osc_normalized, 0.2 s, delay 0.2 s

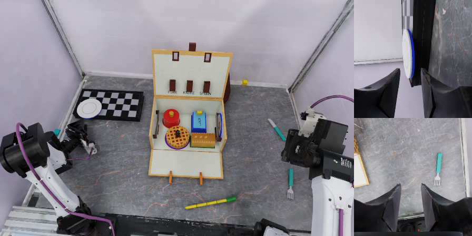R 242 -364 238, 63 -12 -77, -17 -99 1, 35. L 397 433 58, 90 -40 -20, -23 -4 -97, 33. Camera -83 -12 884, 55 3 -83, 8 -100 2

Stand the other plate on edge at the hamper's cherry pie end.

[0.000, 0.000, 0.000, 0.000, 0.000, 0.000, 0.19, 0.001, 0.002, 0.005, 0.000, 0.000, 0.000, 0.27]
